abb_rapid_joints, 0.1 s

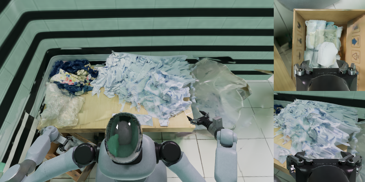R joints -144 50 111 123 57 -30 -46, 297 -444 251, 75 32 -58, 38 -93 -2, 102. L joints 140 -21 -71 -104 25 -26 57, 167 507 -67, -5 -10 -99, -89 45 0, 80. Camera -177 -46 1306, 54 0 -84, -2 -100 0
T_ROB_R: MoveAbsJ [-143.6,50.3,110.6,122.7,57.1,-29.6,-46.4], vmax, fine, tool0;
T_ROB_R: g_MoveTo 101.8;
T_ROB_L: MoveAbsJ [140.3,-21.5,-71.5,-104.0,25.2,-26.4,56.6], vmax, fine, tool0;
T_ROB_L: g_MoveTo 79.9;

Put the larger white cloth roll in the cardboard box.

T_ROB_L: MoveAbsJ [140.0,-23.7,-81.5,-109.5,12.8,-22.2,68.9], vmax, fine, tool0;
